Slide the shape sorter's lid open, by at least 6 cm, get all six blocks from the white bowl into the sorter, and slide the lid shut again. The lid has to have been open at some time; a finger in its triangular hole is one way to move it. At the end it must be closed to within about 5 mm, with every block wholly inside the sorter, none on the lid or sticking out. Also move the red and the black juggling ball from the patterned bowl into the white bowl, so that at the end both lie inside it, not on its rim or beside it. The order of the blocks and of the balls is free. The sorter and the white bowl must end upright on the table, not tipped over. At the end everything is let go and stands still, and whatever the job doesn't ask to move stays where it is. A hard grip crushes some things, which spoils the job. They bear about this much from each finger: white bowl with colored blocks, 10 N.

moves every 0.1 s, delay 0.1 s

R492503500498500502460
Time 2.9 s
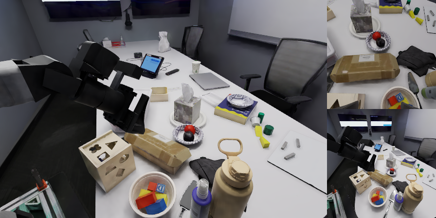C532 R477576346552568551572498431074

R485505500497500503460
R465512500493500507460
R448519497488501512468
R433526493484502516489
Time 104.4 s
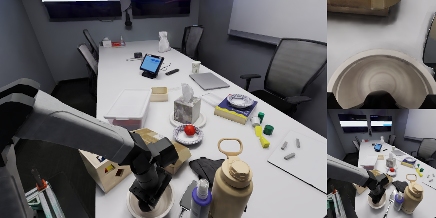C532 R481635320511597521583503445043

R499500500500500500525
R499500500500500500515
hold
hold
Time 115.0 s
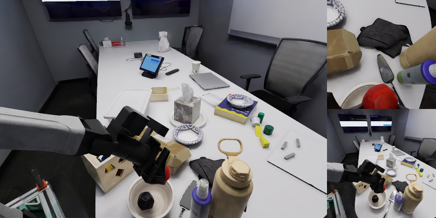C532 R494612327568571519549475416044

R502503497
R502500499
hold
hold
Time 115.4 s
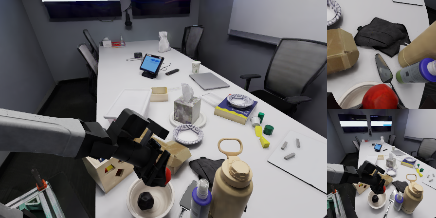C532 R495613327568571518547476415044

hold
hold
R498510499
R497518498
R495533496500501501500
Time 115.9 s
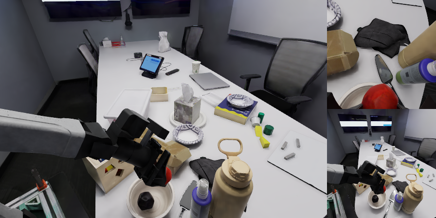C532 R495614327569570518547476415044

R495544496500502502500
R498545498
R501541500
R505527503
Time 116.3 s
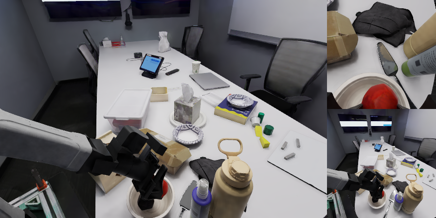C532 R491627324566573516547476415044

R508517505502501496500
R508507505502501497500
R506504504
R503503503
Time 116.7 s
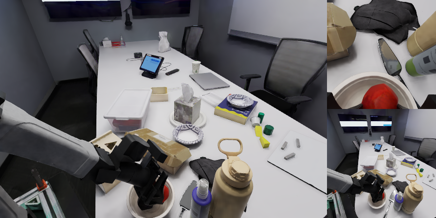C532 R493632325568571516545476414044

R501504501
R500505501
R499506500
R499505500
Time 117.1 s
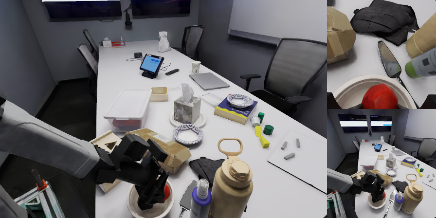C532 R493633325569571516545476414044

R500502501
hold
hold
hold
R501499501500500499531
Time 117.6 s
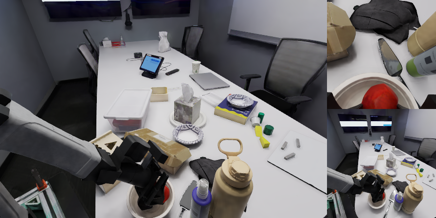C532 R493633325568572516545476414044

R501499501500500499531
R501499501501500499521
hold
hold
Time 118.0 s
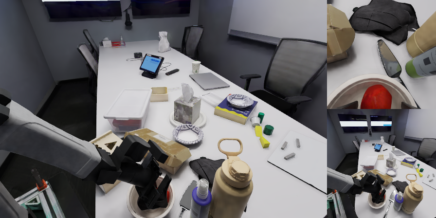C532 R494633325569570516544476414075

hold
R492490498
R487479496
R482456494
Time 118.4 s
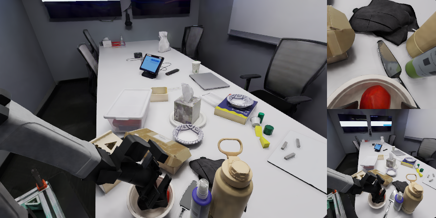C532 R493631325569570516544476413075

R478439494
R479431493498499502500
R479431492497500504500
R478449488495500506500
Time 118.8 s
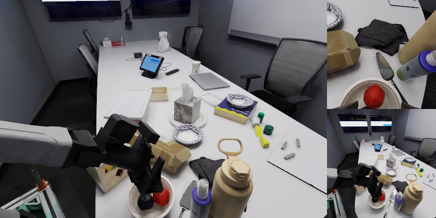C532 R491610326573566520544478413075

R476466486493500508500
R477487485492500509500
R481497487493500508500
R485500490495500506500
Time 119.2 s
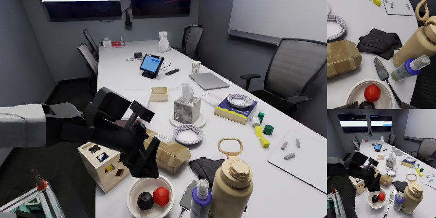C532 R488597325571567519544477413075

R489499493497500504500
R493496496
R496495498
R496494498
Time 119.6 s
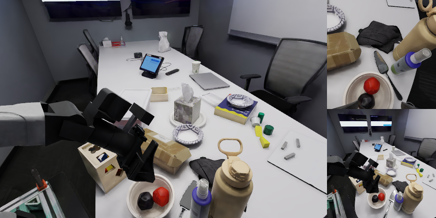C532 R486598323568571516545477414075

R497494499
R497495499
R498496499
R499498499
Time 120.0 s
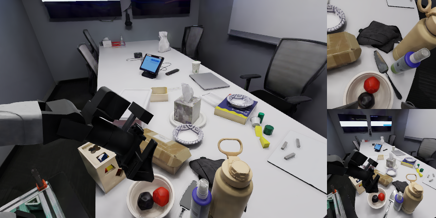C532 R485597323568571516545477414075

hold
hold
hold
hold
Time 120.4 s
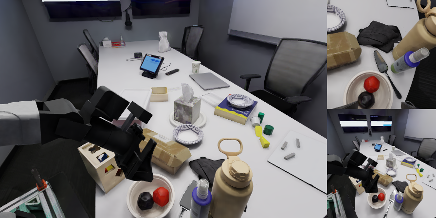C532 R485597323568571516545476414075

hold
hold
hold
hold
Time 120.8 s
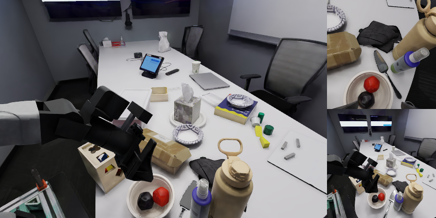C532 R485597323568571516545476414075

hold
hold
hold
hold
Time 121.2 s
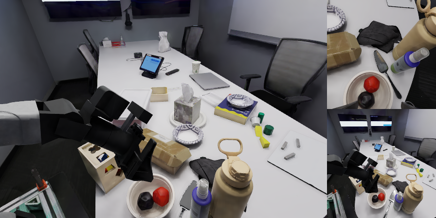C532 R485597323568571516545476414075

hold
hold
hold
hold
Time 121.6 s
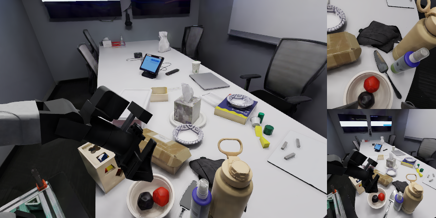C532 R485597323568571516545476414075

done
